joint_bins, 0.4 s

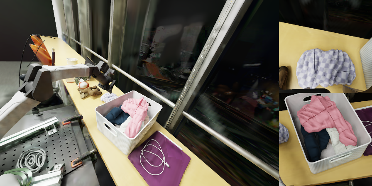R joints 26 142 138 -41 2 2, 558 267 137, 66 28 -70, 39 -92 0, 68. Camera 300 -398 566, 59 65 -49, 80 -56 21

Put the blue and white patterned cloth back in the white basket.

127 136 104 175 122 122 235
